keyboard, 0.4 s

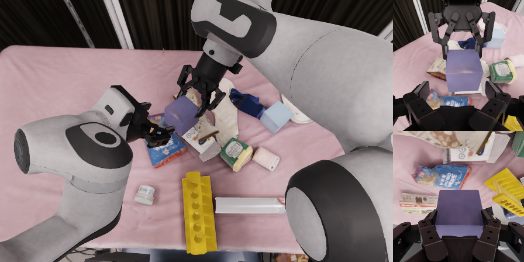R -15 651 331, -46 74 -50, 72 -2 -69, 60. L -91 606 273, 52 70 49, 70 -2 -72, 85. Camera 845, 1 93 36, 100 -1 0

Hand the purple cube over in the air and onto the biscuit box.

R> x40 L> s1
